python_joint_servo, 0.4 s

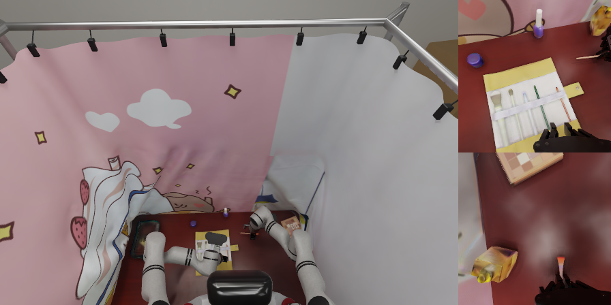R joints 68 111 -130 -36 59 64 135, 428 -109 27, 16 0 -99, -98 8 -16, 5. L joints -60 -97 155 105 141 76 -268, 293 69 81, 30 -8 -95, -23 -97 0, 17. Camera -56 33 1316, 64 -2 -77, -3 -100 0
right.servo_j([1.186, 1.929, -2.264, -0.628, 1.023, 1.115, 2.357])
right.gripper.move(0.005)
left.servo_j([-1.047, -1.694, 2.708, 1.841, 2.454, 1.326, -4.681])
left.gripper.move(0.017)

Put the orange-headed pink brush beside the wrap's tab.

right.servo_j([1.185, 1.895, -2.264, -0.683, 1.024, 1.156, 2.380])
right.gripper.move(0.000)
left.gripper.move(0.018)
